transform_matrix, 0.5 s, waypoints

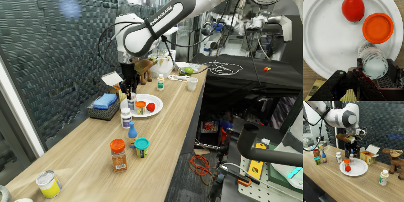R 673 41 85, -2 0 -100, -5 100 0, 39. Camera 246 588 470, 43 -74 -52, -86 -50 0
matrix: -0.999 -0.051 -0.019 0.673 -0.051 0.999 0.000 0.041 0.019 0.001 -1.000 0.085; gripper: 0.039

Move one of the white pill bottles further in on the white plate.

matrix: -0.999 -0.050 -0.006 0.672 -0.050 0.999 -0.001 0.041 0.006 -0.001 -1.000 0.084; gripper: 0.000
